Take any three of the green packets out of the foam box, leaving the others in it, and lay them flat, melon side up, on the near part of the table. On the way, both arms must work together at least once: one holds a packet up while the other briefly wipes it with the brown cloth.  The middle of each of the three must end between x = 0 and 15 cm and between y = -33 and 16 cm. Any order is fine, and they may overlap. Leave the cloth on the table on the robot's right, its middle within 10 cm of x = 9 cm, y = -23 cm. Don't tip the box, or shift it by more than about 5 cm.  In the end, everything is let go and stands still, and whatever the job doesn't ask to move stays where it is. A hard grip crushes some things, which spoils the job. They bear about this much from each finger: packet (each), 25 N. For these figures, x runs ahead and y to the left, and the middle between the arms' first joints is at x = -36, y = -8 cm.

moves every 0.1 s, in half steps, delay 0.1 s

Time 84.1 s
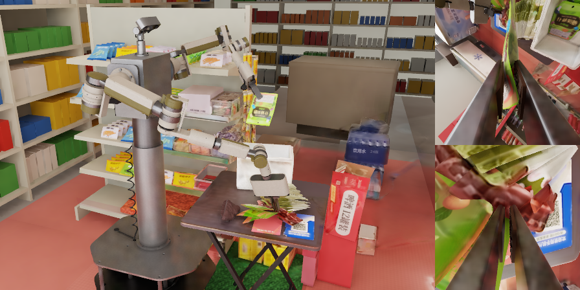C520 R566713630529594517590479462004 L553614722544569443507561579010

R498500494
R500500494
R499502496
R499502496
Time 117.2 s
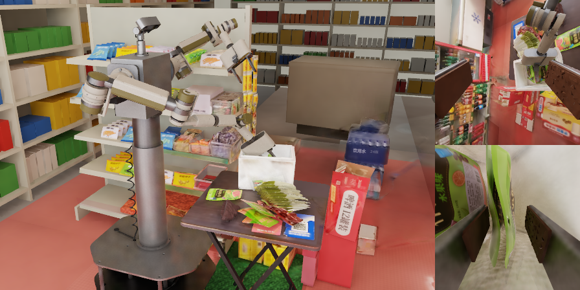C520 R572697721564575518577439481040 L539590740544569442425564519084

R501506502
R501504502499498503500
R501504502
R501504502500498500495
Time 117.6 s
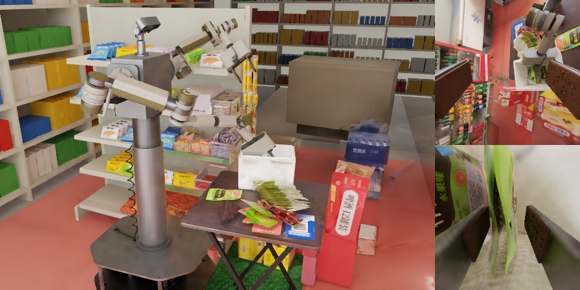C520 R572698722563576519578440482039 L539590740544569442425564519084

R499504503500498500495
R500504500
R500504500
R498504501498498501500
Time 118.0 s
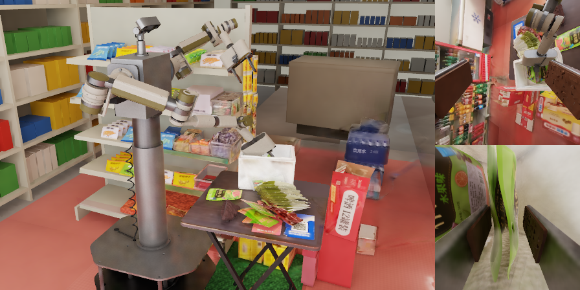C520 R572699722563576519578440483035 L539590740544569442425564519084

R498504501
R498504501
hold
R500500500500500500495
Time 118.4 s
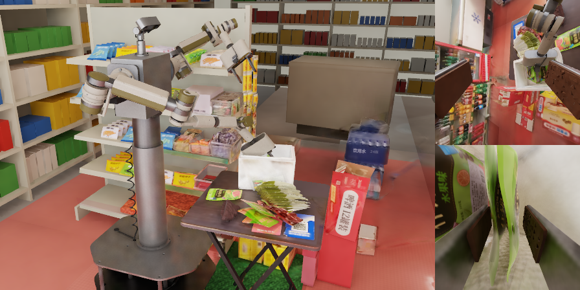C520 R572699722562576519578440484035 L539590740544569442425564519084

R500500500500500500495
R500502500500500500491
R500502500500500500491
R500500500500500500492
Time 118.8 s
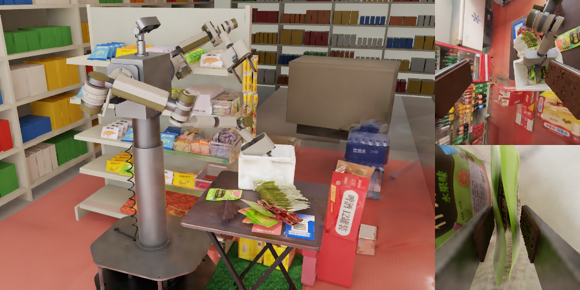C520 R572700722562576519578440484028 L539590740544569442425564519084

R500500500500500500493
R500500500500500500494
R500500500500500500495
R500500500500500500495
R502500499500500500506
hold
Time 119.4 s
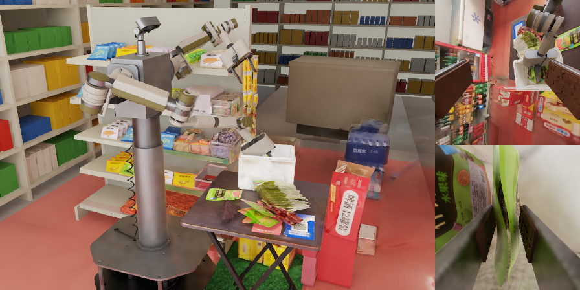C520 R572700722562576519578440484026 L539590740544569442425564519084

hold
hold
R489476504
R479452507
R475430507
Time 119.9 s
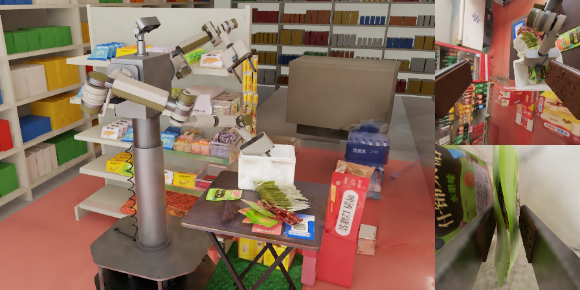C520 R570697723562576519579441484026 L539590740544569442425564519084

R472416506
R472406506
R472402504
R471408491503502501500
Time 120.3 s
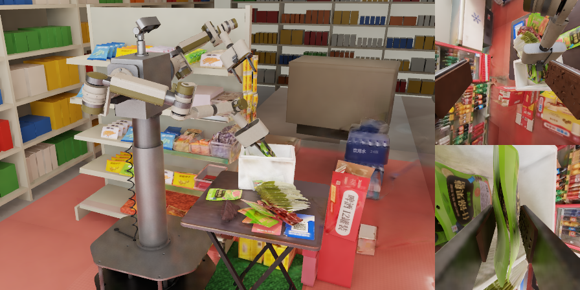C520 R563679724561577519579441484026 L539590740544569442425564519084

R469414479506504506500
R466422459512506511500
R466430440515510514500
R464436428517512517500
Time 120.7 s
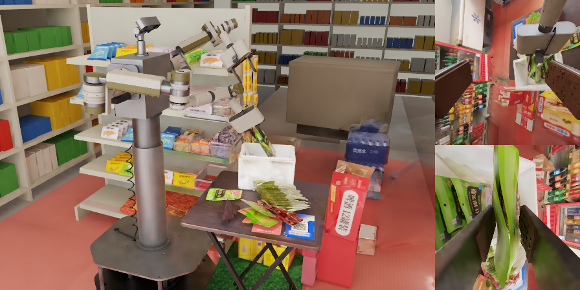C520 R555662720557579523582448477026 L539590740544569442425564519084

R464438423517512519500
R466438421519512519500
R464438422519512519500
R464438422519514519500
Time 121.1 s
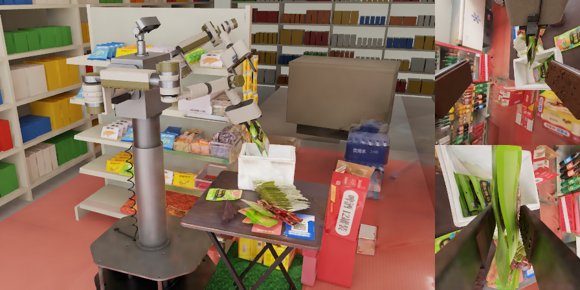C520 R546649703547583529586465463026 L539590740544569442425564519084

R464438422519514519500
R463440420519512519500
R464440422519512519500
R481464454510508511500
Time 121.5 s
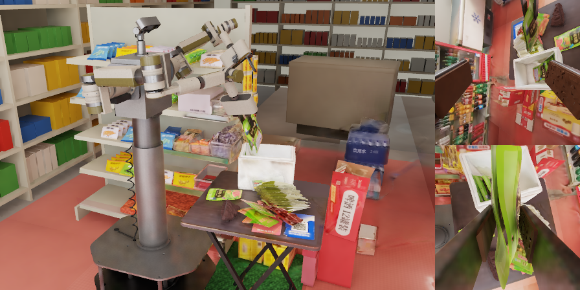C520 R537636687537585538586485451026 L539590740544569442425564519084

R500490487
hold
hold
hold
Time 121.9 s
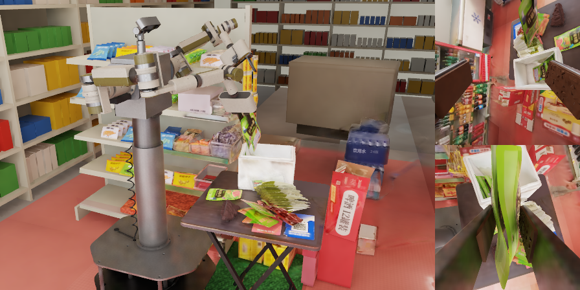C520 R536634683535585540585488449026 L539590740544569442425564519084

hold
R497510497505502502500
R482536491517510511500
R466570482531520523500
R450598471544528533500
R435618459553538541500
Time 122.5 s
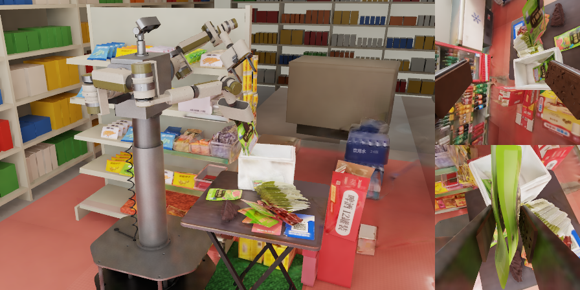C520 R531643681531580551580507440026 L539590740544569442425564519084

R422628447555548546500
R410634436552556552500
R403632430548560553500
R399626425541558551500
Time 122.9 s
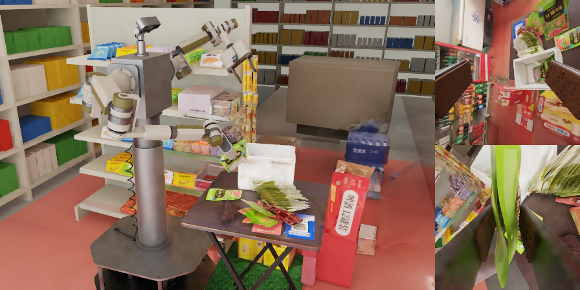C520 R515669671529565570543557430026 L539590740544569442425564519084

R398618421534556547500
R408600431525550542500
R424576446516536534500
R452546466507520521500
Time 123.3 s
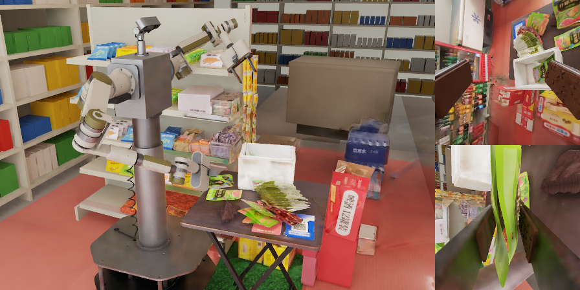C520 R493693655538559572489580441026 L539590740544569442425564519084

R481518488503508508500
R495504498
hold
hold
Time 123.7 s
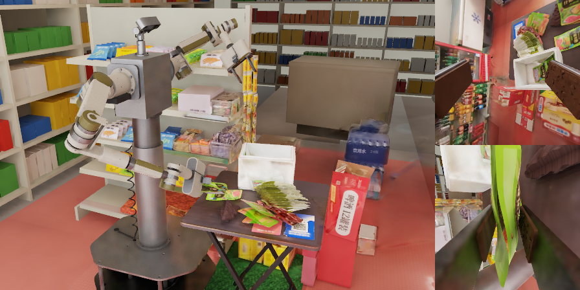C520 R491695653538559571484580442026 L539590740544569442425564519084

hold
R496510506
R493520509
R491524510499500498500
R493518509
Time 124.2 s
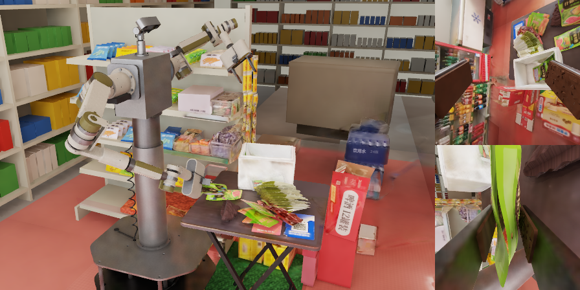C520 R491697654539559571485580442026 L539590740544569442425564519084

R493520509
R494524508
R494522506
R497520503
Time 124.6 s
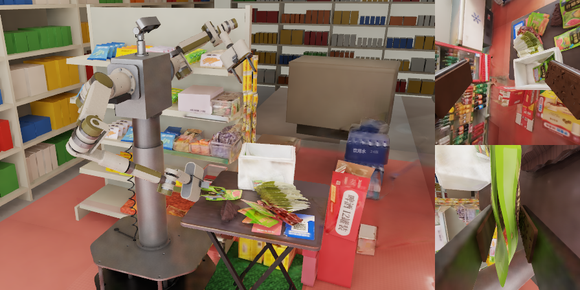C520 R489702656539559571485580442026 L539590740544569442425564519084

R501522502
R501516502500500500517
R498512501500498500517
R496514495500500500525
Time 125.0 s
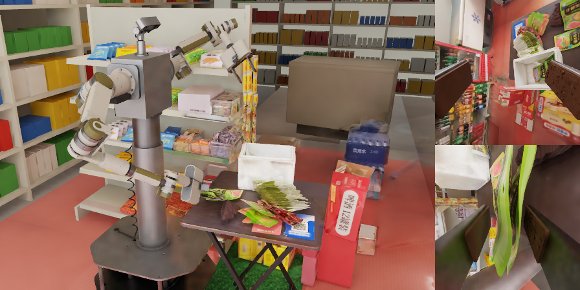C520 R489705656539558571486580442040 L539590740544569442425564519084

R494514489500500500520
R490514484501500502524
R491514482501500502520
R489510481500500500506
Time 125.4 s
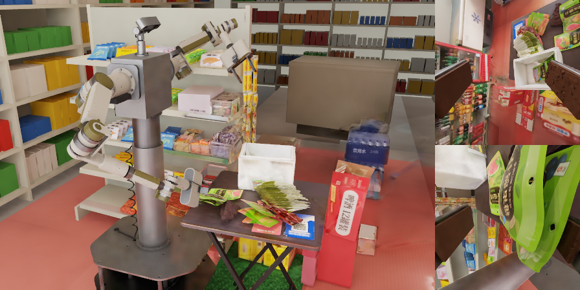C520 R488708654539558571486580442080 L539590740544569442425564519084

R488506477
R488500477
R488496477
R486482471
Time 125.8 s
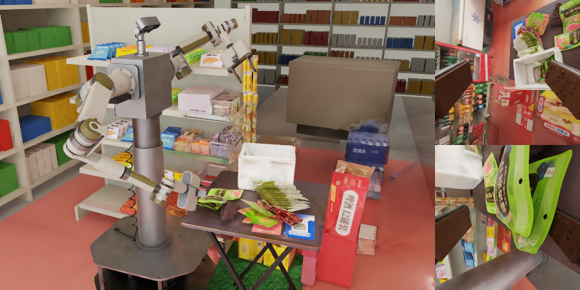C520 R486709649539559571485580442083 L539590740544569442425564519084

R482468466
R482448466
R486432467
R495414479
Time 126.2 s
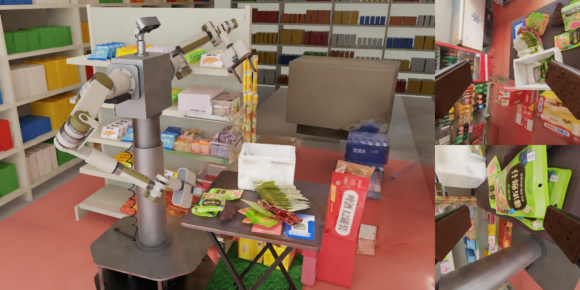C520 R481700643539558571485580442083 L539590740544569442425564519084

R499400492
R503440497
R502486495
hold
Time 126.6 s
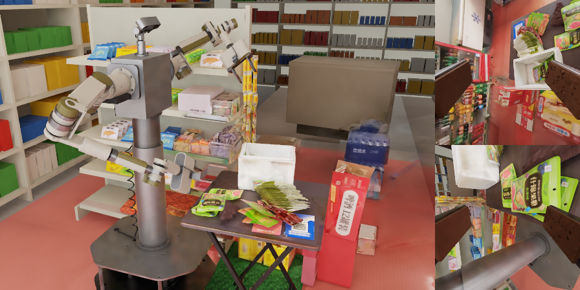C520 R481685642539558571485580442083 L539590740544569442425564519084

hold
hold
hold
hold
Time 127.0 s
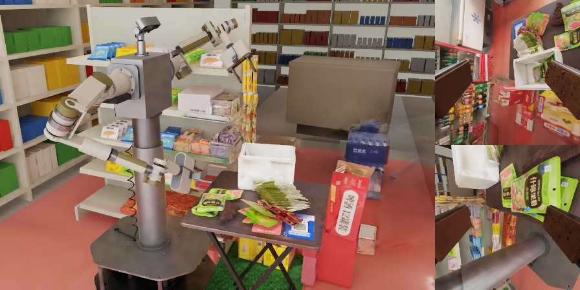C520 R481685642539558571486580442083 L539590740544569442425564519084

hold
hold
hold
hold
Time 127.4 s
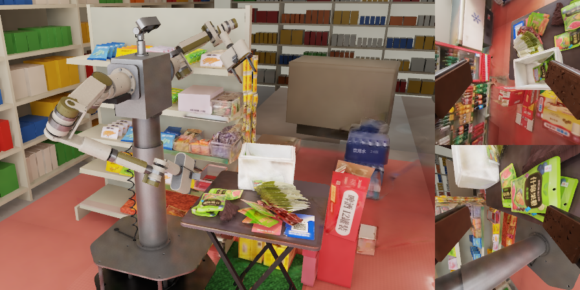C520 R481685642539558571485580442083 L539590740544569442425564519084

hold
hold
hold
hold
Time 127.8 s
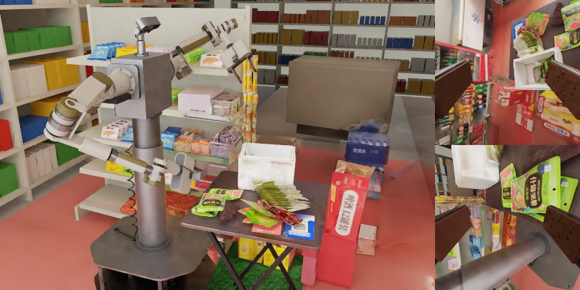C520 R481685642539558571485580442083 L539590740544569442425564519084

done
